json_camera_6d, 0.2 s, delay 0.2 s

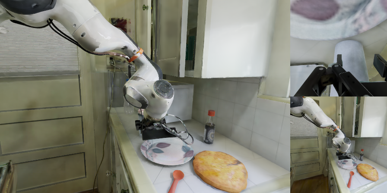R 13 166 769, -14 56 82, -98 3 -19, 58. Camera 376, 0 -98 -20
{"arm": {"position": [0.013, 0.166, 0.769], "rotation": [0.134, 0.828, -0.544, -0.981, 0.033, -0.191], "gripper": 0.058}}

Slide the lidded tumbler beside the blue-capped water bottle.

{"arm": {"position": [0.013, 0.168, 0.782], "rotation": [0.134, 0.828, -0.544, -0.981, 0.033, -0.192], "gripper": 0.058}}
